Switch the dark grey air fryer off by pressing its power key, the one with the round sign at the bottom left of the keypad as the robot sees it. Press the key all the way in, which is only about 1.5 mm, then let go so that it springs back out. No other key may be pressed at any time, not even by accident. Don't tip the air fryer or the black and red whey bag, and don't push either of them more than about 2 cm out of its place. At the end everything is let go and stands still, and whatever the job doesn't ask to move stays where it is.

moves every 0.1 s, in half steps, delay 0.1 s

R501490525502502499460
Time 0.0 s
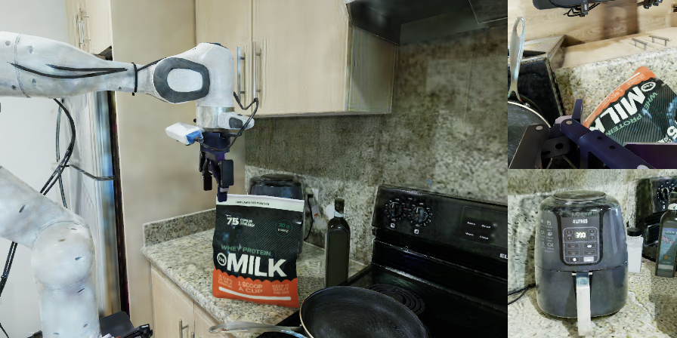C509 R474548426496599509449490586088e365495378

R500478550503504497460
R503470578505508495460
R505462597508510494460
R510462605508512494460
R511466607510512495460
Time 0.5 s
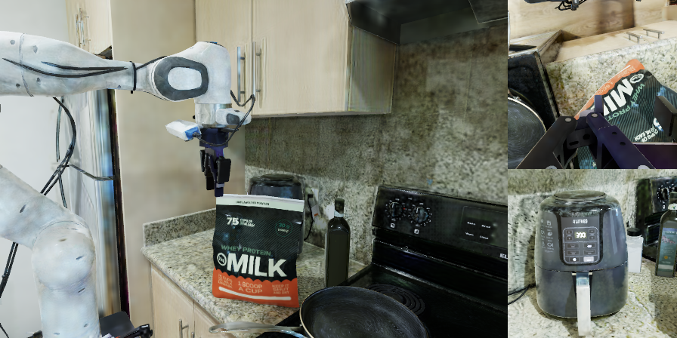C509 R473545435498599511451489587049e366495379

R513470608510512495460
R513474608509512496466
R513478608509512496476
R512480610509514496486
R512484612510514495500
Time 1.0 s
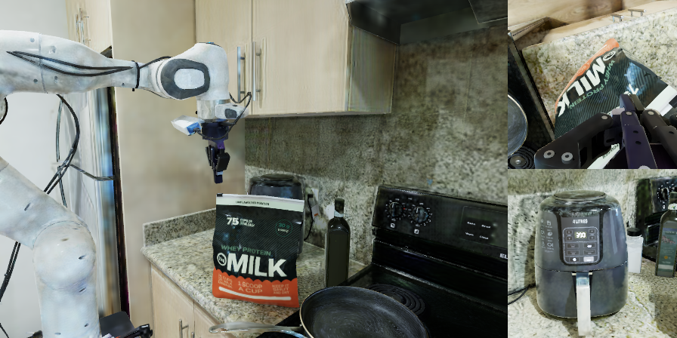C509 R473542453502599516456487589002e369493382

R512488612510512495500
R510490611510512495500
R510492611509512496500
R510496611511512497500
R509498613511512497500
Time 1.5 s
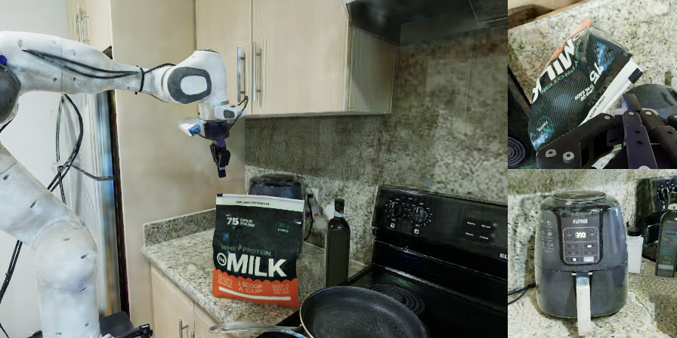C509 R474541472507598520461485591000e373490387

R510500611511512497500
R508504610509512496500
R507506612509512496500
R507508612511512497500
R507512612511512497500
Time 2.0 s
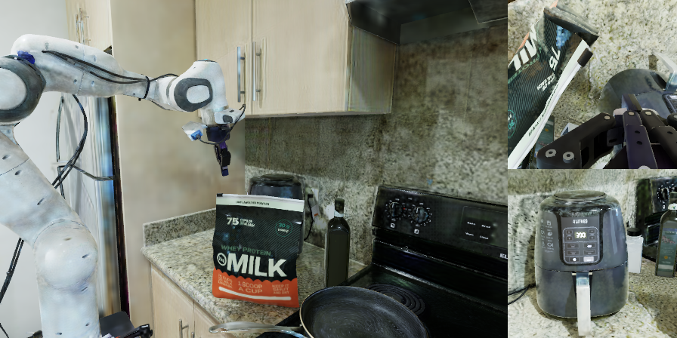C509 R475543490512597523466482592000e378488393

R508516610511512497500
R508516610511512497500
R508520609511512497500
R508522609511512497500
R509524607509512496500
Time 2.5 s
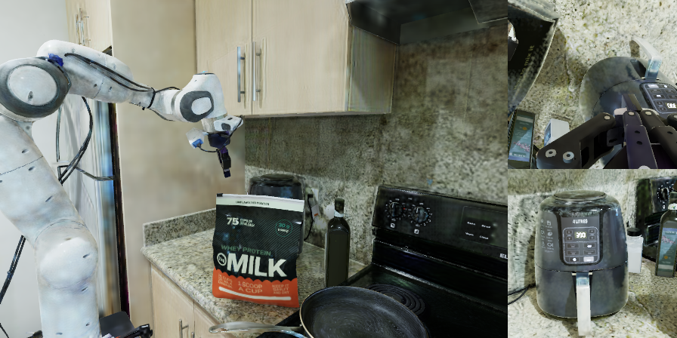C509 R475548508516595528471477593000e384487400

R510528605509512496500
R512530603508512494500
R513534601508512494500
R513538599509512492500
R514540598508512494500
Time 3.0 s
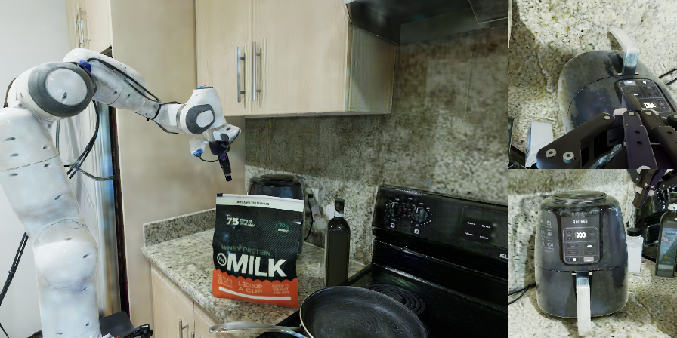C509 R475555526520593532476473593000e391486408

R513540591506510493500
R511528572505508495500
R511524563505508495500
R512518553505506495500
R511516549505506495500
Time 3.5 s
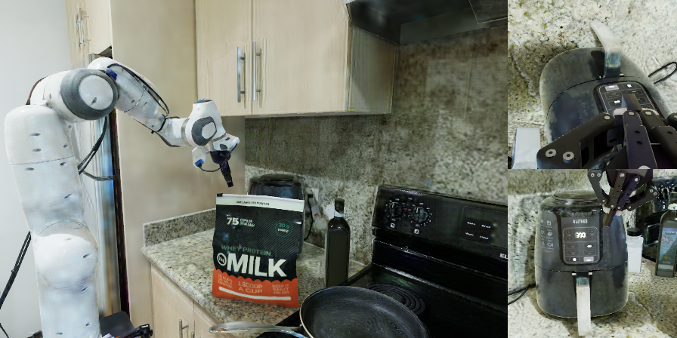C509 R476563538524591533480471594000e398487415

R508516544505506495500
R507512540505506495500
R507510535505504497500
R505506533503504497500
R506504531503504497500
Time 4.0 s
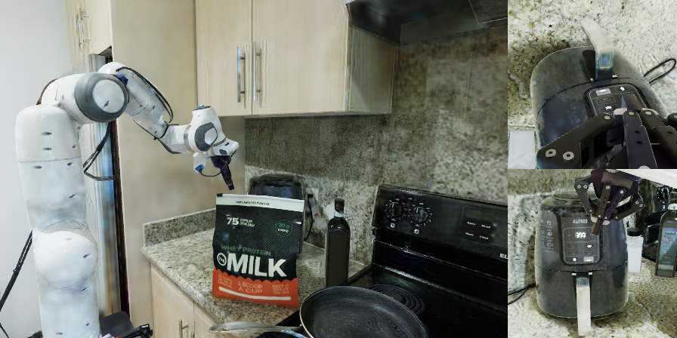C509 R476567543526590534482469593000e402488419

R506504531503504497500
R506504529505504497500
R505502524
R505498518
R506496516
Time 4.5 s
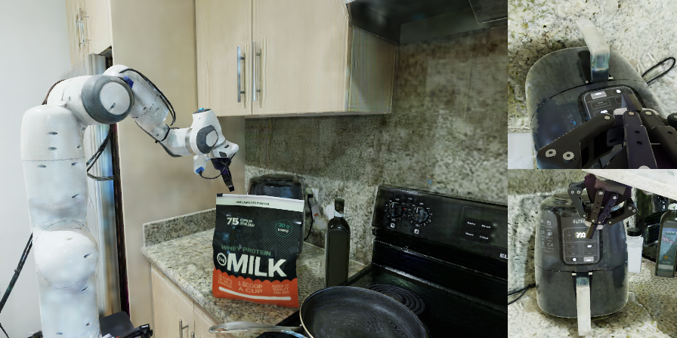C509 R476569546526590535483469593000e404489420

R504492514
R504492514
R504492514
R503494511
R502498509
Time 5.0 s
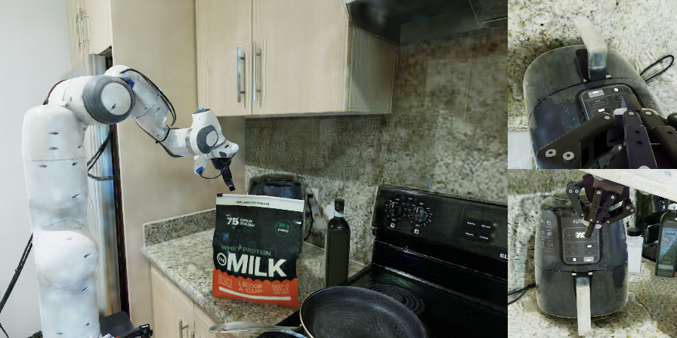C509 R477569547527589535484468593000e404489421

R503500505
hold
hold
hold
hold
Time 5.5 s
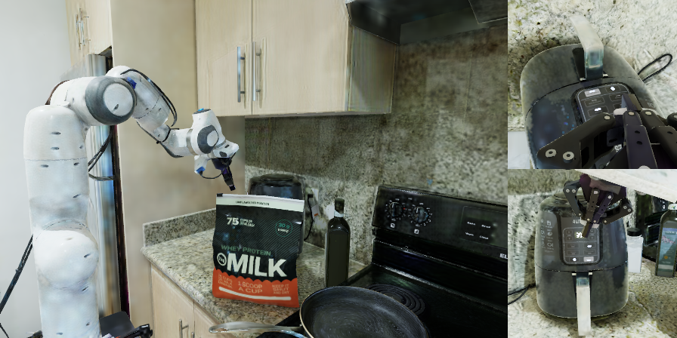C509 R477569548528589536484468593000e405489421

hold
R501506498
R500512500
R502514501
R502518501
R502520501
R501518498
R501520498
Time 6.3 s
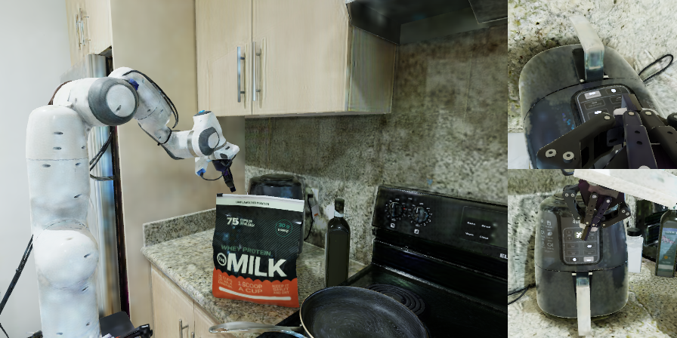C509 R477571549528589536484468593000e406489422

R501520498
R501520496
R501522496
R501522496
R499520496
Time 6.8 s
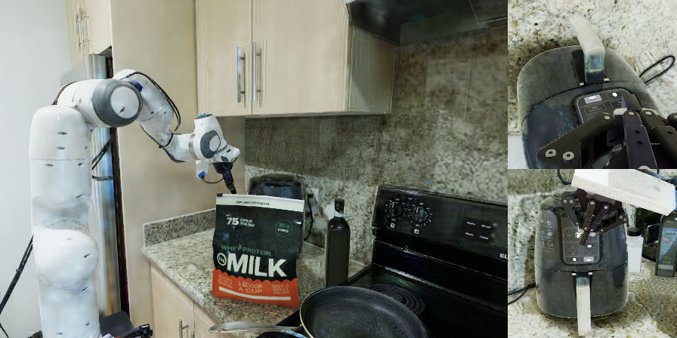C509 R478573550528589536484468593000e407490424

R500522494
R502522494
R500520494
R502522494
R502522494
